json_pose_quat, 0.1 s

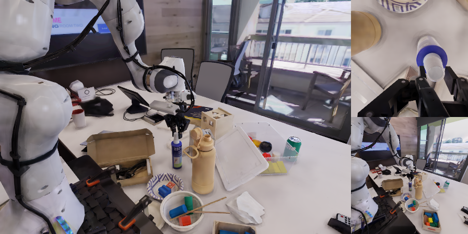R 536 87 176, -4 -7 -100, -9 99 -7, 31. Camera -16 -467 652, 63 64 -44, 71 -71 -2
{"arm": {"position": [0.536, 0.087, 0.176], "rotation": [0.023, 0.043, -0.998, 0.035], "gripper": 0.031}}

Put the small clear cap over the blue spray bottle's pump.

{"arm": {"position": [0.535, 0.087, 0.183], "rotation": [0.025, 0.043, -0.998, 0.037], "gripper": 0.046}}
